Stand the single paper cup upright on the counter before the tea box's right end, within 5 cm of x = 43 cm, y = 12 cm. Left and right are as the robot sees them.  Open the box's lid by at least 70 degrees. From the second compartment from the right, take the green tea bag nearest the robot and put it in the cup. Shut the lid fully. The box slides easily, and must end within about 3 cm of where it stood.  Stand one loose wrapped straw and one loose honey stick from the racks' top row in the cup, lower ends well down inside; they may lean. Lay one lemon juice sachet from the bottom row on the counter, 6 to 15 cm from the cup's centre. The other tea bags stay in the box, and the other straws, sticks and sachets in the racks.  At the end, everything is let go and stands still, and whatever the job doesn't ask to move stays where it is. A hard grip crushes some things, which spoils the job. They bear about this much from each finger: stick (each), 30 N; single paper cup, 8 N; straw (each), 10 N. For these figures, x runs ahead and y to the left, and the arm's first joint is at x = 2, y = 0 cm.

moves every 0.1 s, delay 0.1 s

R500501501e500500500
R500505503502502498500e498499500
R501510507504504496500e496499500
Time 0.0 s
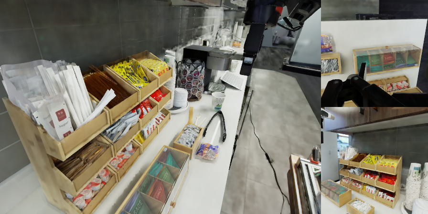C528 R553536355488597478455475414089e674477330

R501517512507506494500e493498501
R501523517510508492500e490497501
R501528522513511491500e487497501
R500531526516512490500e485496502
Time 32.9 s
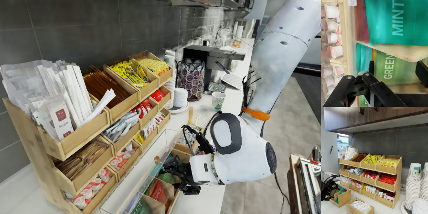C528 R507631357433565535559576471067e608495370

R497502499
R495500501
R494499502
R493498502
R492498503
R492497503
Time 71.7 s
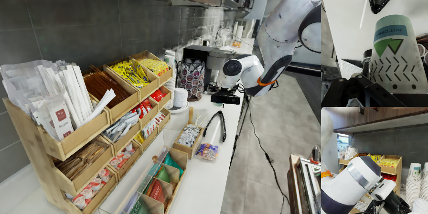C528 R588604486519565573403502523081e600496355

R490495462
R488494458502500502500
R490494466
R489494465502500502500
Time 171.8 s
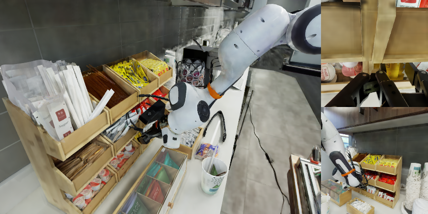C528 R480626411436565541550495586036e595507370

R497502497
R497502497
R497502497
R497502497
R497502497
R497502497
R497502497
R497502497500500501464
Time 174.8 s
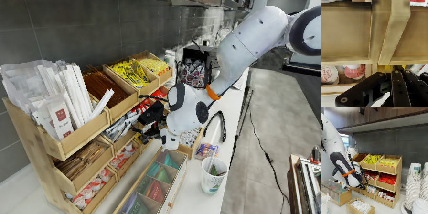C528 R479627411436565541550495587000e594508370

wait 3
R501500502
R501500503
R502500504
R502500504
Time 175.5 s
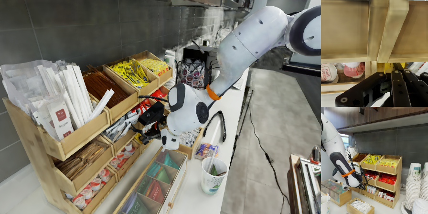C528 R479627411436565541550495586000e594509370

R501500504
R501500504
R501501504
R501501504
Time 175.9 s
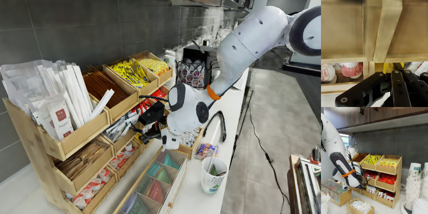C528 R480627412436565541550495586000e594509370

R500501503
R500501503
R500501503
R500501503
R500501502
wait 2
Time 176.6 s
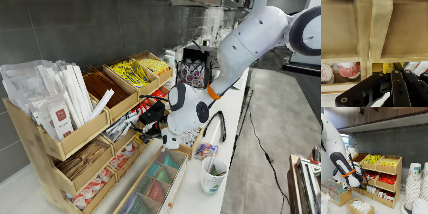C528 R480627412436565541551495586000e594509371

hold
R498500499
hold
hold
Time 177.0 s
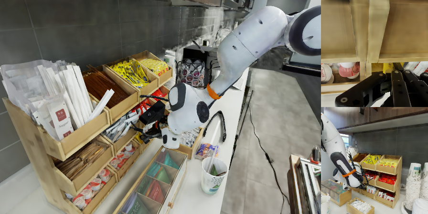C528 R480627412436565541550495586000e594509371

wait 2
R501498499501502499500
R503495499502505497500
R504494498502505497500
R504494498503503498500
R505494498503501498536
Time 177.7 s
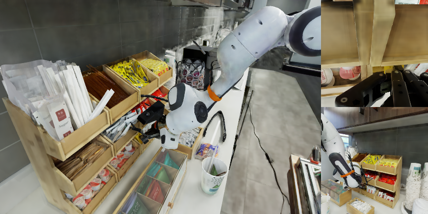C528 R480627412438566543553495585000e594509370

R506495500502501498536
R507495501502501498533
R506495501502501498523
R506495500502501498514
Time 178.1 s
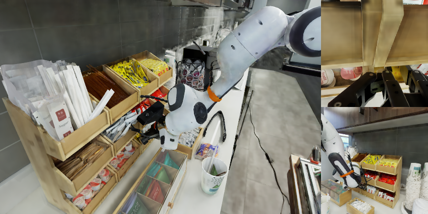C528 R480628412438566543553494584026e593508369

R505494499502501499505
R505494500
R504495500
R503497501
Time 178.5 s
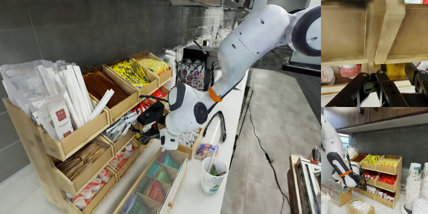C528 R481627412439566545554493584036e593507368

hold
hold
hold
R498501500
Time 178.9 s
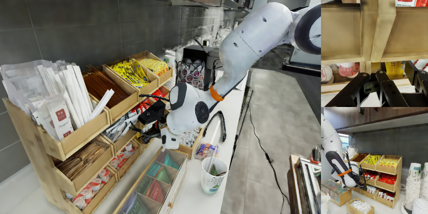C528 R481626412440566545554492584036e594506367

R498501500
R498501500
R498501500
R498501500
R498501500
R498501500
R498501500
R498501500
R498501500
R498501500
R498501500
R498501500
R498501500
R498501500
R500502500499499500464
R502504500499499500464
R503505501499499500468
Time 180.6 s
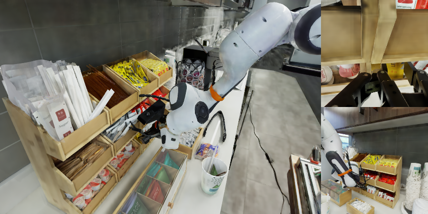C528 R481626412439565545554492584028e594506367

R504505501499499500477
R502504502499500500487
R501504502
R499505503
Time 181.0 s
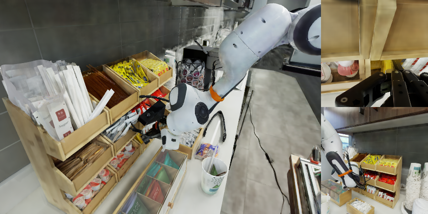C528 R482627412440566545554492584000e594507368

R497506504
R498505503
R499504503
R500502502
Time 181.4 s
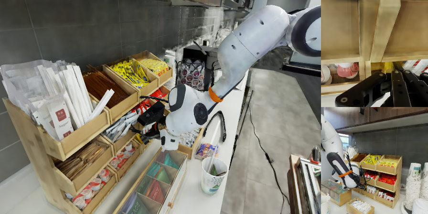C528 R481628413440566545554492584000e593508368

R501501502
R501501502
R501501502
R501501501
hold
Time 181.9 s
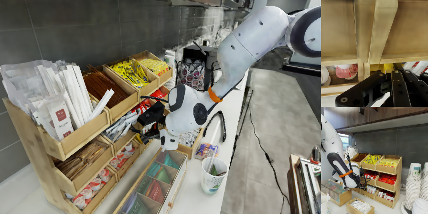C528 R481628413440566546554492583000e593508368

hold
hold
hold
hold
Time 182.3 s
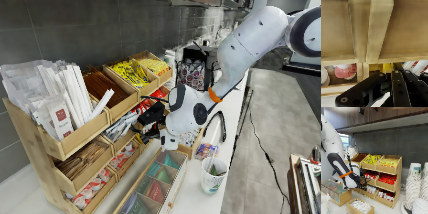C528 R481628413440566545555492583000e593508369

hold
hold
R500501498
R499501497
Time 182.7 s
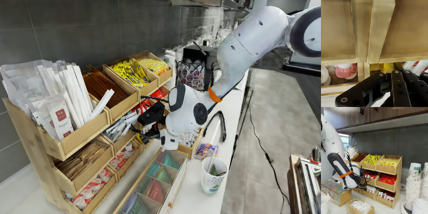C528 R481628413440566545554493584000e593508369

R498501497
R497501497
R497501497
R497501497
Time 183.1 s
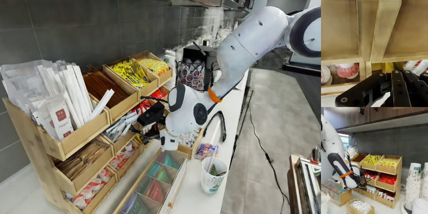C528 R480628412439566545554493584000e593509369

R497501497
R498501497
R498501497
R498501498
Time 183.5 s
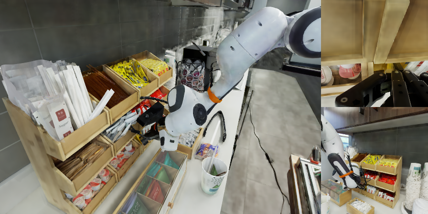C528 R480629412439566544554493584000e593509369

R499500498
R499500498
hold
hold
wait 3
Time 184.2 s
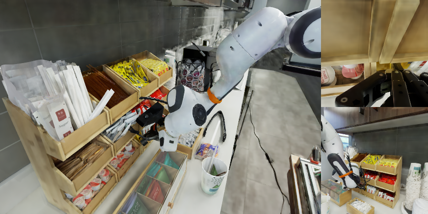C528 R479629411439566544554494584000e593509368

R501500503
R501500503
R501500502
hold
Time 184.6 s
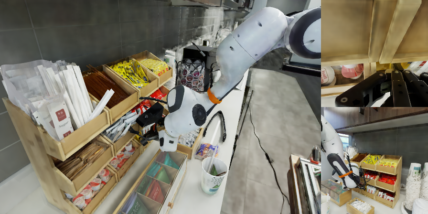C528 R480629411440566545554493584000e592509368

hold
hold
R499500500
R498501501
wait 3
